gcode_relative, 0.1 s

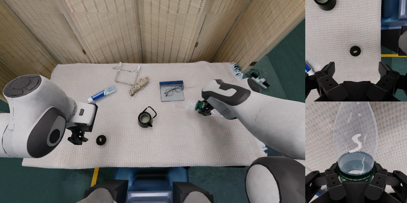R 517 -303 91, 10 30 -95, -94 35 1, 59. L 323 255 289, -5 1 -100, -100 2 5, 85. Camera 196 -23 861, 41 2 -91, 3 -100 -1

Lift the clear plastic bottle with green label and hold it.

T1 G91 G1 X0.6 Y-0.1 Z0.4 A0.0 B0.0 C0.0 S19.5
